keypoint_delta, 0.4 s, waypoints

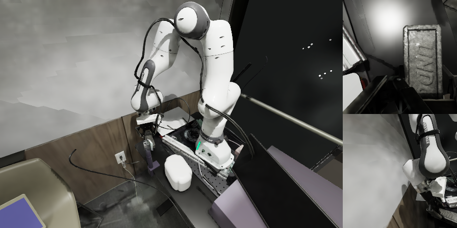R -141 676 617, 10 94 -32, -94 -2 -35, 50. Camera 732, 0 61 79, 100 0 0

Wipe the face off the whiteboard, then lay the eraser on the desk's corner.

R499533490473496481549498507
